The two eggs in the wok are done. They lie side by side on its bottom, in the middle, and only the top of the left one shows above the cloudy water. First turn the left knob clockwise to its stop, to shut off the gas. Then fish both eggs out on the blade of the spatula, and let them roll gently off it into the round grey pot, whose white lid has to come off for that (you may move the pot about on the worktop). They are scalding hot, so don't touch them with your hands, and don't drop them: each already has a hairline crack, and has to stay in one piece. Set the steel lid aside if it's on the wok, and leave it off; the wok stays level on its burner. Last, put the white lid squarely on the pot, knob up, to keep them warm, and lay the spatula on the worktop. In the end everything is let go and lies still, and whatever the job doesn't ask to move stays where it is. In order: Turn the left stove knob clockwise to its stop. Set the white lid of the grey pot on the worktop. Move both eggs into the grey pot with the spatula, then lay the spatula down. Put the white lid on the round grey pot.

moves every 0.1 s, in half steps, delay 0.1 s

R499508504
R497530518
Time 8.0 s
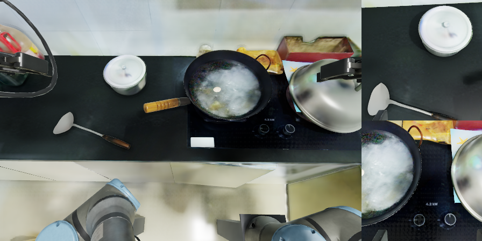C563 R590588323502589546600499498087 L409587327503588547600499496087

R495566535
R495602548496500501500
R497632554
R499656549496500499500
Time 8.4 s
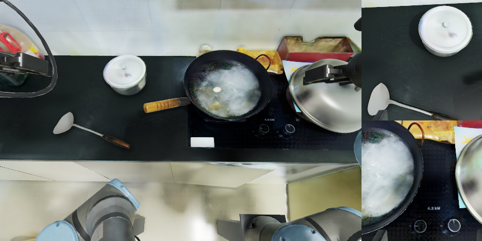C563 R589600329501589546600499498087 L409587327503588547600499496087

R504674539496498499500
R509682520
R516682503494500502500
R518674484
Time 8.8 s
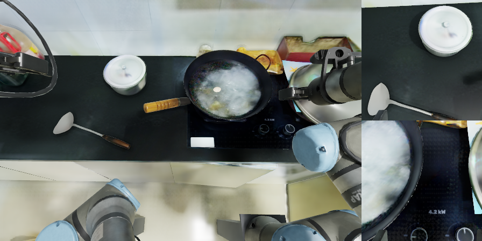C563 R590631336501590544600499499087 L409587327503588547600499496087

R522658470496500499500
R520636458496498499500
R517610456
R514582460
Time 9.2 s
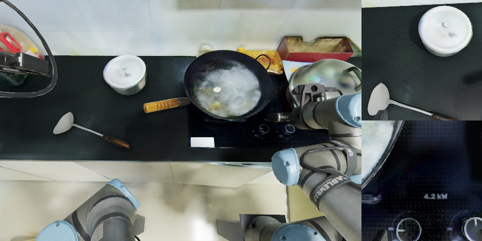C563 R593658330501591541600499499087 L409587327503588547600499496087

R508550474
R504522488
R501504497
hold
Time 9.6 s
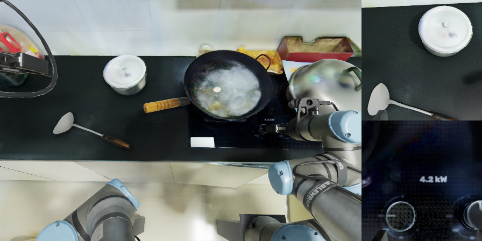C563 R595667326501591541600500499087 L409587327503588547600499496087

hold
hold
hold
R499502503501496502460
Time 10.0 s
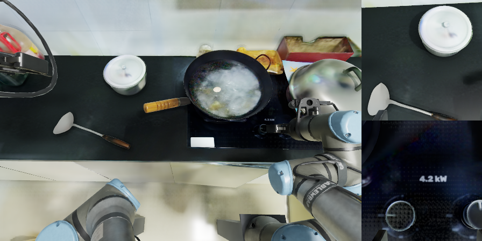C563 R595667326501591541600500499087 L409587327503588547600499496087

R496504506501492502460
R491506511501482504460
R487508517504476505460
R486510522504470507473
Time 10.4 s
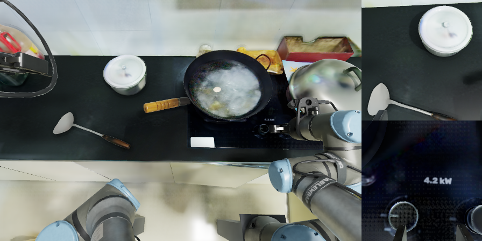C563 R594668327496591541600501507048 L409587327503588547600499496087

R484512522504468505482
R490506514501478504500
R489506512501480504500
R492506513503480503500
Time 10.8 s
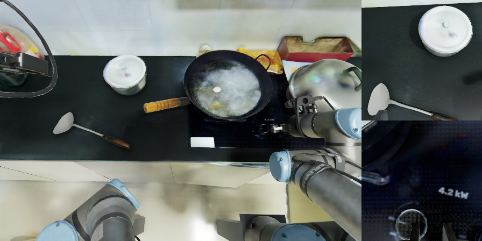C563 R591669330486590541597504523026 L409587327503588547600499496087

R491508516503480503500
R492508513503482503500
R490506514501482504500
R490506514501480504500
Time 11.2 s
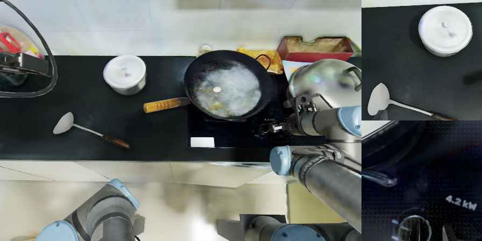C563 R590671333479589541594506535026 L409587327503588547600499496087

R493504511501486504500
R494506508501488504500
R494506508503488501500
R492504509503486501500
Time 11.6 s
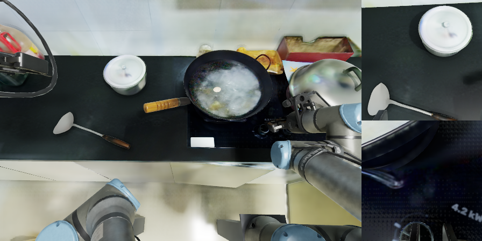C563 R588672335473588539590507544026 L409587327503588547600499496087

R494504508503488501500
R494504508501488504500
R497504505501492502500
R497502505501492502500
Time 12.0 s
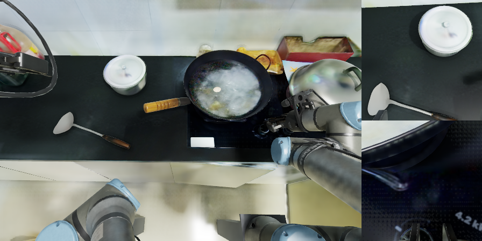C563 R587672336469587538586508551026 L409587327503588547600499496087

R497504503500494500500
R496504506501492502500
R497504503501494502500
R497504505501494502500
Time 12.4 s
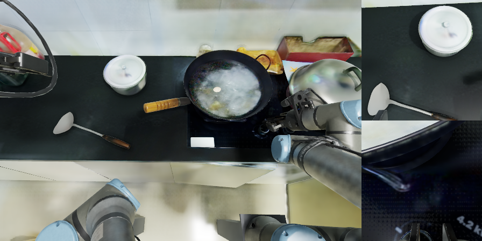C563 R587673337467587537583508555026 L409587327503588547600499496087

R497504503500494500500
R497504505
R499504503
R499506503501498502500
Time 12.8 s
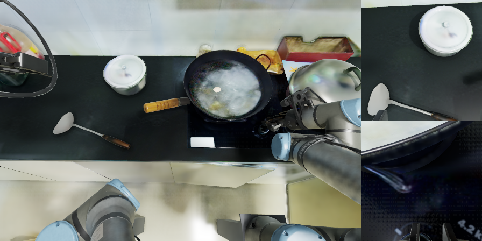C563 R586673337466587536582508557026 L409587327503588547600499496087

R498506501
R498506501
R498504501
R500506500
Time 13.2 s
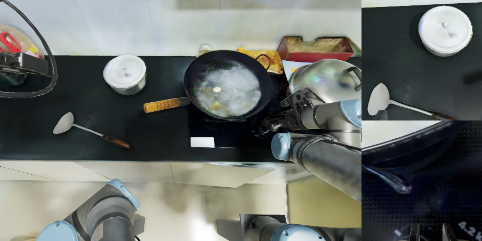C563 R586674338465586537581509558026 L409587327503588547600499496087

R500506500
R499506498
hold
hold
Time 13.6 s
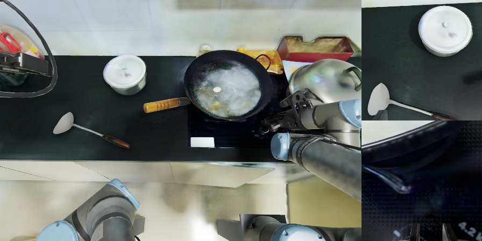C563 R586675338465586537581509558026 L409587327503588547600499496087

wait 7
R500502500
hold
hold
hold
hold
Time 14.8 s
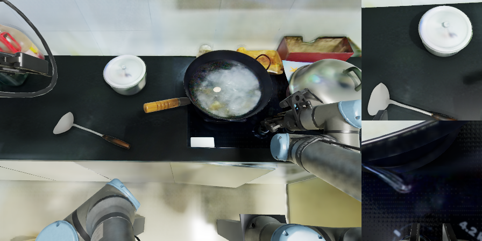C563 R586675338465586537581509558026 L409587327503588547600499496087

hold
R504502501500506500500
R511502501500512500500
R515502499499518498500
R514502497499518498500
R513502494499518498500
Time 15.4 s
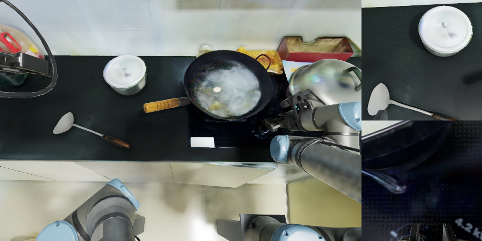C563 R587675338467586539585509552026 L409587327503588547600499496087

R513504494500518500500
R512504492498520501500
R512504492498520501500
R513504487497520499500
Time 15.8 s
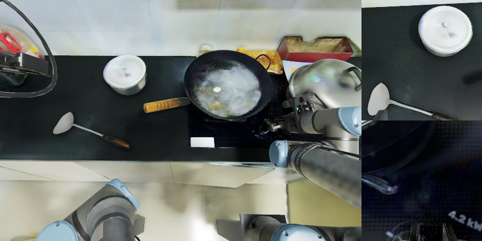C563 R589675337472586543591509541026 L409587327503588547600499496087

R511504488500518500500
R508504487500518500500
R508504487500518500500
R506504485497520499500
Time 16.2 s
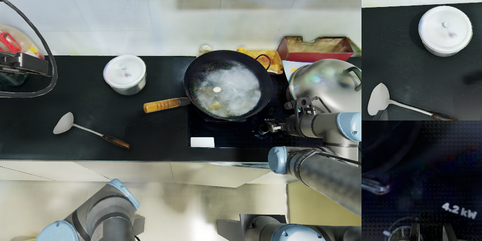C563 R591675336477586546595509531026 L409587327503588547600499496087

R505504484497520499500
R503504484498518501500
R501504485498518501500
R499504485498518501500
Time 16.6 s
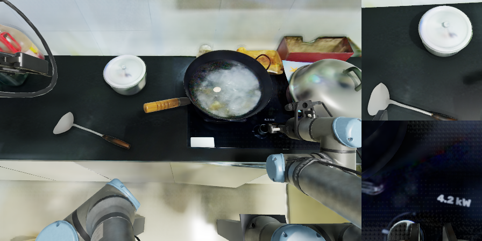C563 R592675333483586548598509519026 L409587327503588547600499496087

R499502485497520499500
R499502485500518500500
R497502486500518500500
R496502487500518500500
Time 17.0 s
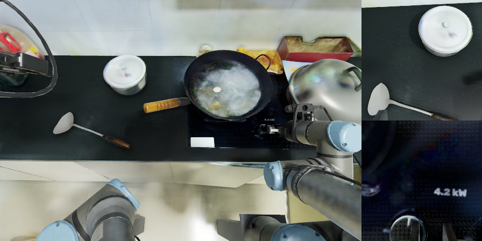C563 R592675331489586550599509507026 L409587327503588547600499496087

R494500487498518501500
R492496490498520501500
R493492492500518500500
R496484495500512500500
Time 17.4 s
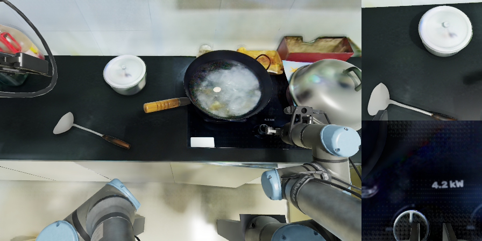C563 R590675329495586550599509495026 L409587327503588547600499496087

R502478493
R509456491500498500500
R515436489502496499500
R530410488502488499540
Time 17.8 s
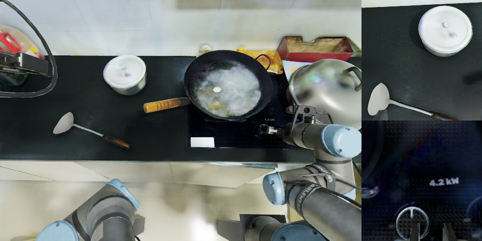C563 R591670327496587550599508492026 L409587327503588547600499496087

R539398485503482501540
R552386485501476502540
R553382482500474500540
R556378485502474499533
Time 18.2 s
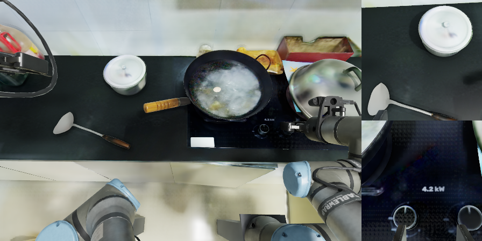C563 R598652324490587549600509504059 L409587327503588547600499496087

R554380484502474499521
R552388485503476501508
R548396486500476500500
R537424490502482499500
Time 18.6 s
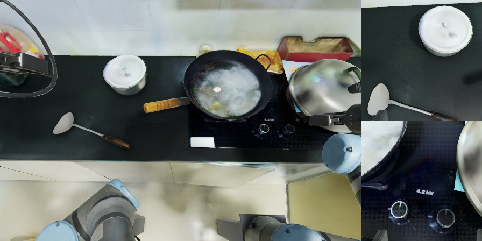C563 R608632321483586547598509520086 L409587327503588547600499496087

R525446494500488500500
R509476497
R504486501
hold
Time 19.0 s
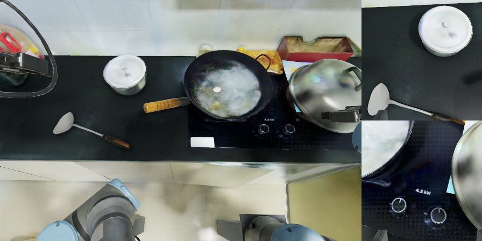C563 R612623320479587546596509527086 L409587327503588547600499496087

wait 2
L501500502
L498500507499496496500
L496502514496492495500
L492504522495486491500
L492506528492484490500
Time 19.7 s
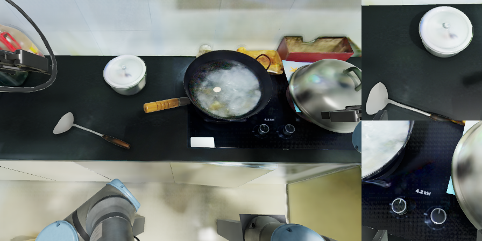C563 R612623320479586546596509527086 L409588329503589546600497499087

L489506537493480485500
L490510546491476484500
L491514554488472483500
L492520559486468484500
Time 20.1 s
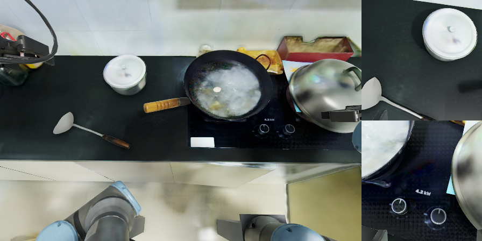C563 R612623320479586546596509527086 L407589336505591542599488513087

L492524566485466482500
L494530571484464482500
L499536578484462482500
L504544583482460485500
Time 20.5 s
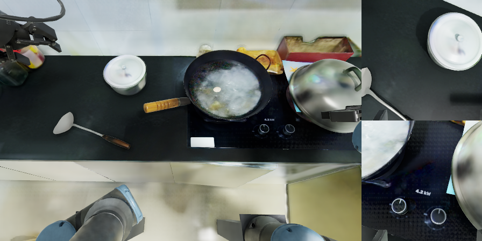C563 R612623320479586546596509527086 L406594348508594534592480535087

L509550585481458487500
L515556588479458488500
L519564589480458490500
L523570589482458491500
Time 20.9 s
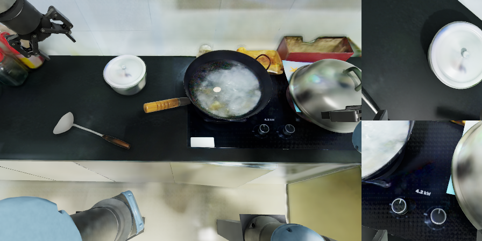C563 R612623320479586546596509527086 L408603363508597525577478560087

L529572587481458494500
L535576585482458496500
L539580580482458497500
L544584574485460499500
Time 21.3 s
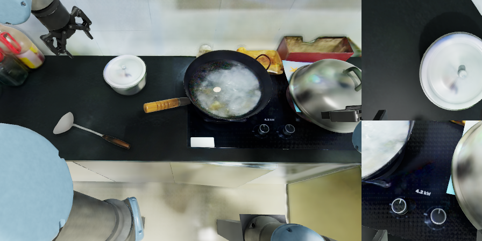C563 R612623320479586546596509527086 L414617378507599515558484580087

L544584570485462501500
L546582563485466501500
L544576555486468503500
L543572547489472504500
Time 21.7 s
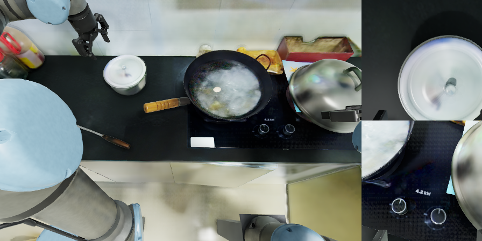C563 R612623320479586546596509527086 L422631391504600507537492592087

L539566542491474505500
L534558533493478504500
L528546527494482502500
L521534518496488501500
